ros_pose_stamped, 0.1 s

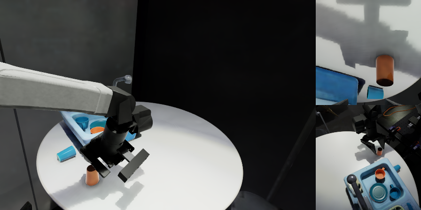R 456 -16 92, 14 41 -90, -99 0 -16, 66. Camera 193 -361 431, 82 44 -36, 52 -85 13
pose: {position: {x: 0.4561, y: -0.0158, z: 0.0916}, orientation: {x: -0.701, y: 0.678, z: 0.093, w: 0.200}}
gripper: {position: 0.0656}

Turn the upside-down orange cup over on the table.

pose: {position: {x: 0.4447, y: -0.0230, z: 0.0868}, orientation: {x: -0.709, y: 0.662, z: 0.123, w: 0.209}}
gripper: {position: 0.0651}
